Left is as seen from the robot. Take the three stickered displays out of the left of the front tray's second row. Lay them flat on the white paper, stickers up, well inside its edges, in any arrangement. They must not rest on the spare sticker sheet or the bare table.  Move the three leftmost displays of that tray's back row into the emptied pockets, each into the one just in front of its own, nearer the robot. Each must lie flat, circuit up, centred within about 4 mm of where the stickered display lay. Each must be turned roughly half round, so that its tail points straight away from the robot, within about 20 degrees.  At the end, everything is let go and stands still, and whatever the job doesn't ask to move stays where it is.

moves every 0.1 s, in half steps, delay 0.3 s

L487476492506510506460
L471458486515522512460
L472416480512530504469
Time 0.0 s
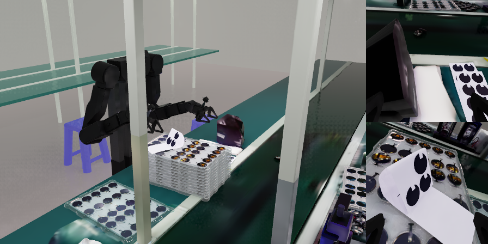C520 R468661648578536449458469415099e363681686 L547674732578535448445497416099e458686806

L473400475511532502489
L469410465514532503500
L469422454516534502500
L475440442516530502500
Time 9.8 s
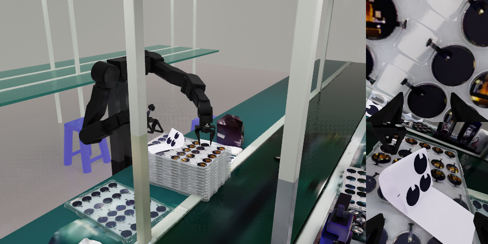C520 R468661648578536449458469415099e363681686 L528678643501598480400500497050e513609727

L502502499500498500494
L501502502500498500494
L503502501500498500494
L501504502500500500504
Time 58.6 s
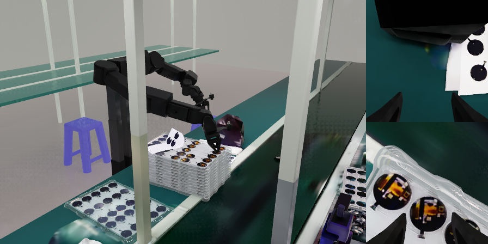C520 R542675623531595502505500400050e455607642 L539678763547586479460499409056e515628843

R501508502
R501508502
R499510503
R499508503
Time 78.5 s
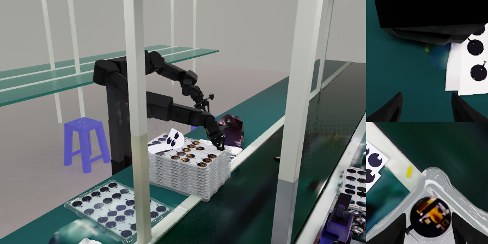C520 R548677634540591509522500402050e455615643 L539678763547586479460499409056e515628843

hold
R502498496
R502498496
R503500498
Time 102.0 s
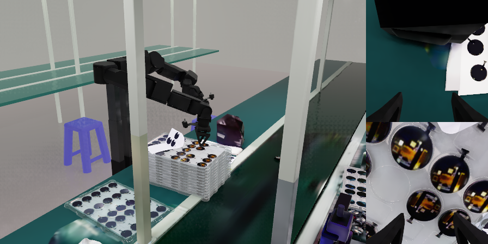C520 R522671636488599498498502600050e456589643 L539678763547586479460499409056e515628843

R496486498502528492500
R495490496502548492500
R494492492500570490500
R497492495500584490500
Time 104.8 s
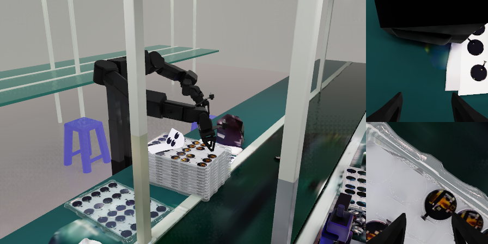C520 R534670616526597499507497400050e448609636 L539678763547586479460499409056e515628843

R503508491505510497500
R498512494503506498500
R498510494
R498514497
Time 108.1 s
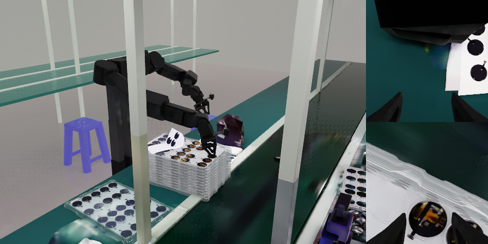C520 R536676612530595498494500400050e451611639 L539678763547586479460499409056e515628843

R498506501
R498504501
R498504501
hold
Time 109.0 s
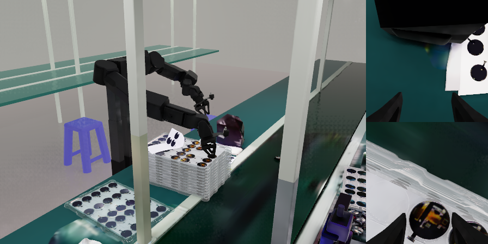C520 R536677612530595498494500400050e451612639 L539678763547586479460499409056e515628843

R500504500
R500504500500500500487
R500504500500500500487
R501502502500500500494
R500502500501500502494
R501502502501500502494
R500502500500502500504
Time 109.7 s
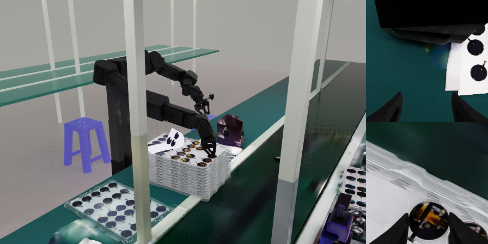C520 R536677612530595498494500400044e451612639 L539678763547586479460499409056e515628843

hold
hold
hold
R497502499
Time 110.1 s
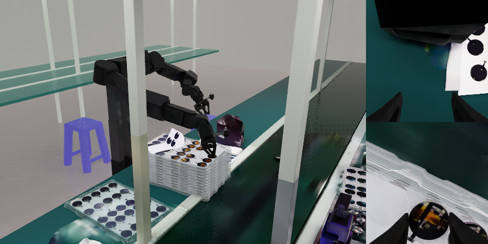C520 R536677612530596498494500400044e451611639 L539678763547586479460499409056e515628843

hold
hold
hold
R499502503
hold
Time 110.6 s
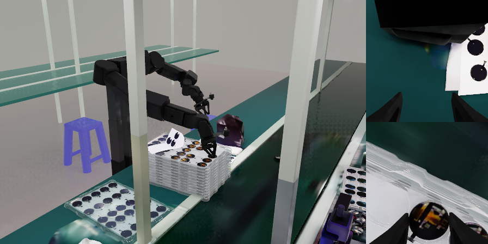C520 R536677612530595498494500400044e451612639 L539678763547586479460499409056e515628843

hold
R501494502
R501486502
R501476502
R504468502
R501460497
R492454488
R485456486497492499500
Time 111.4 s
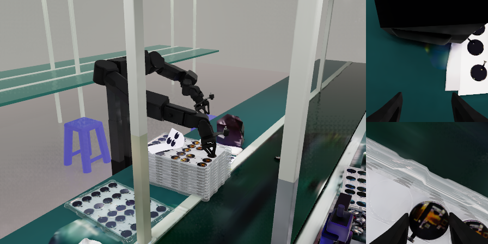C520 R536675615528596499497499400044e449611638 L539678763547586479460499409056e515628843

R487462495495478503500
R481470503493474504500
R471466503491474504500
R452470508492472506500
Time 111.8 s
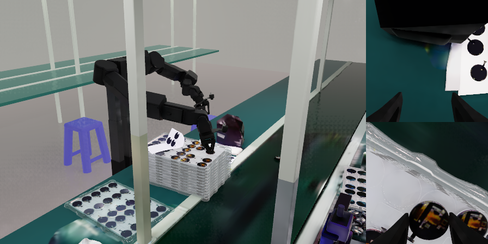C520 R533673616525597501505500400044e446611635 L539678763547586479460499409056e515628843

R445478518493472504500
R468482514496482501500
R471490517497484502500
R468486517498484504500
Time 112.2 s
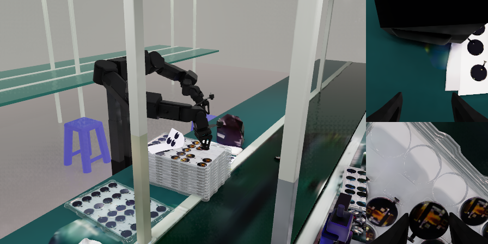C520 R524669621520598501528495404044e439611630 L539678763547586479460499409056e515628843

R464486515498484501500
R472490502498492501500e474476484
R485490496493466504500e508458497
R496486483485436506500
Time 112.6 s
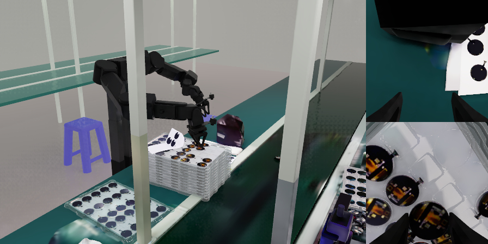C520 R518669626517598503540496408044e435610627 L539678763547586479460499409056e515628843

R510474464482428502500
R516478474483418504500
R516482484487416506500
R519476492493416504500
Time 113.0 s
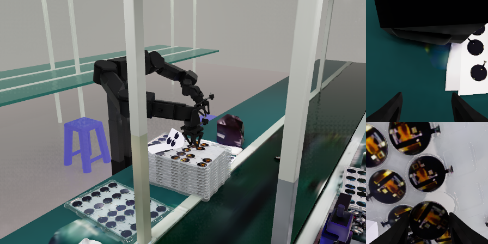C520 R514670626512599503577492436044e437605628 L539678763547586479460499409056e515628843

R517466500498404504500e556380547
R506466494484382508500e546376546
R492474498480374516500e530408538
R485488503485394517500
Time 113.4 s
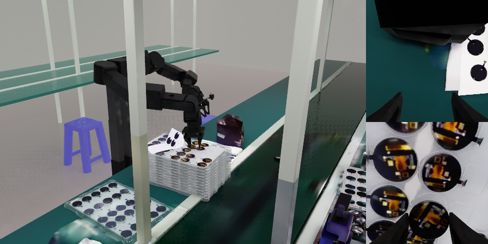C520 R516671624511599506599490488044e447595635 L539678763547586479460499409056e515628843

R496496501494402509500
R497488492494404509500
R501476487496418505500e483500485
R507474481498430504500e480512482
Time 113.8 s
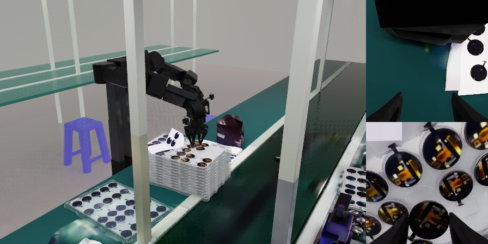C520 R515671626499600502571499570044e452583639 L539678763547586479460499409056e515628843

R505486489508454504500
R498496472500474510500
R503494472498476511500
R508496473498476511500e517528510
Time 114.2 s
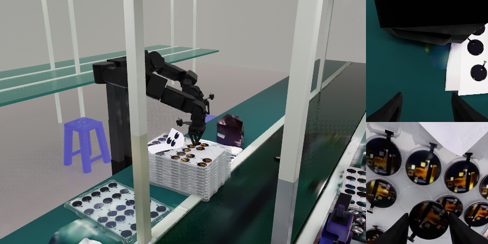C520 R515670628491600501521500598044e451584639 L539678763547586479460499409056e515628843

R514494485496488505500e511524505
R520496494502500496500
R515492490500492500500
R517492486498492501500
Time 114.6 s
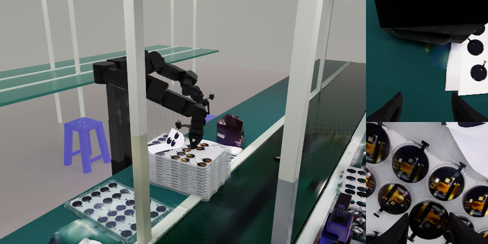C520 R512673625480598500504500600044e453589640 L539678763547586479460499409056e515628843

R517496489498492501500
R512500489499492503500
R512492485
R513486484495504496500
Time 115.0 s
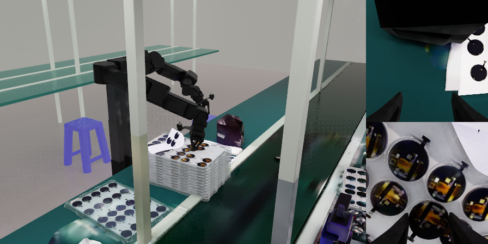C520 R513674625477597500497499600044e455592641 L539678763547586479460499409056e515628843

R513482487495502496500
R512480489
R512480489
R512480489
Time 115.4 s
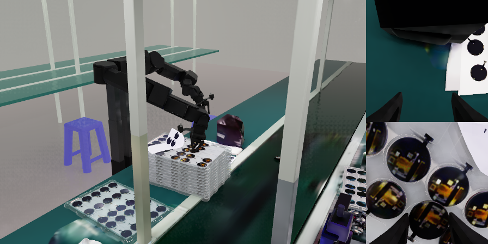C520 R513676625475597500495499600044e456594642 L539678763547586479460499409056e515628843

R510488493
R508488494
R505490497
R502494496
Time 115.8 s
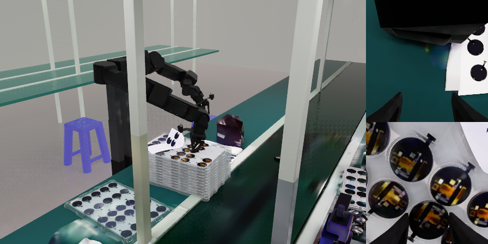C520 R513675624476597500496499600044e456594642 L539678763547586479460499409056e515628843

hold
hold
hold
R501504497
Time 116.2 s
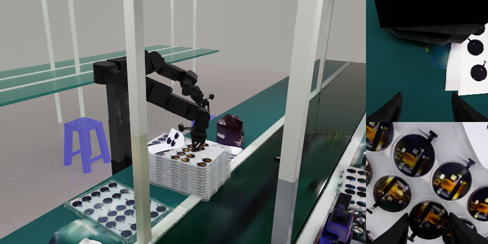C520 R514674624476597499495500600044e457593642 L539678763547586479460499409056e515628843

R502506496
R502510499
R502514503
R499516506
R499518506
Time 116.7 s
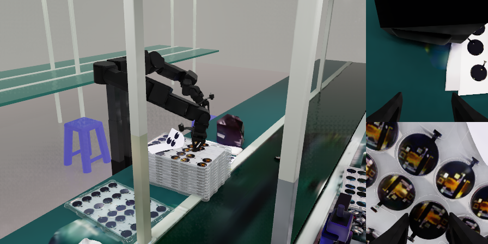C520 R514673622477597498496501600044e457593643 L539678763547586479460499409056e515628843

R498512504
R499508506
R499508506
R499508506
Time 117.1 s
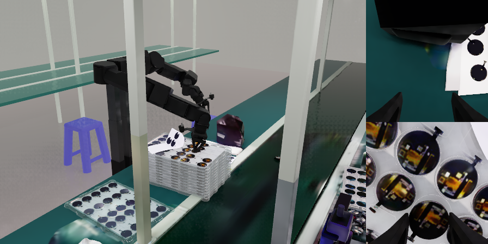C520 R514675622477597498496501600044e457594643 L539678763547586479460499409056e515628843

R499508506
R498506504
R499504503
hold
hold
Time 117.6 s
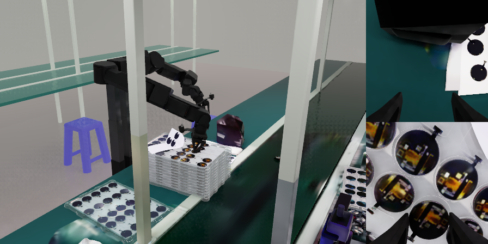C520 R514675623477597499496500600044e457595643 L539678763547586479460499409056e515628843

hold
hold
hold
R498500501
R497500502501498502500
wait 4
R498500501500500500514
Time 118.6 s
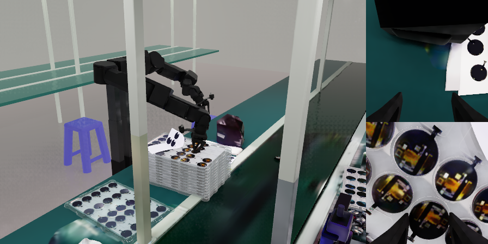C520 R514676623477597499495500600044e457595643 L539678763547586479460499409056e515628843

R500500500500500500513
R498498501502500499509
hold
hold
hold
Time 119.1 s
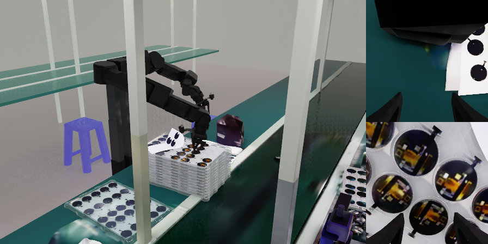C520 R514676623477597499495500600055e457595643 L539678763547586479460499409056e515628843

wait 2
R500494500
R500488500
R502482499
R501474494
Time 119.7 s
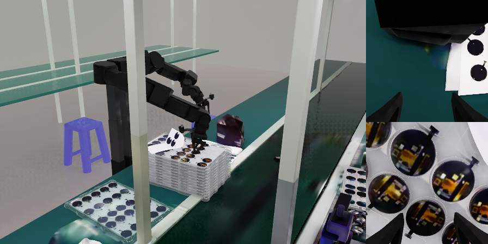C520 R514676624476597499494500600055e457594643 L539678763547586479460499409056e515628843

R500468493
R498466494
R496450493498510494524
R494434494498518489524
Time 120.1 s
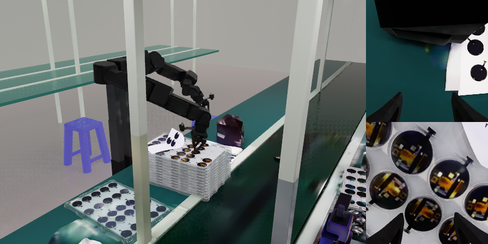C520 R514673625476597498493500600055e456592643 L539678763547586479460499409056e515628843

R491434497500522483513
R489450498498528479500
R482464505499528481500
R482468510502526482500
